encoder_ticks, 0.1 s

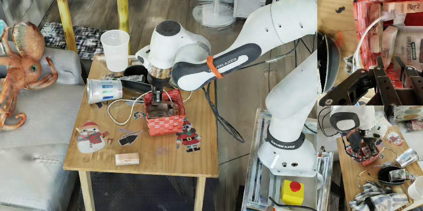R joints -31 -25 44 -142 10 132 -12, 459 88 79, 15 -11 -98, -30 94 -15, 23. Camera 173 1081 1066, 19 -69 -70, -96 -26 0
1697,1767,2548,429,2164,3549,1911,23

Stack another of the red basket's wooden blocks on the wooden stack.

1677,1784,2577,412,2144,3602,1945,24
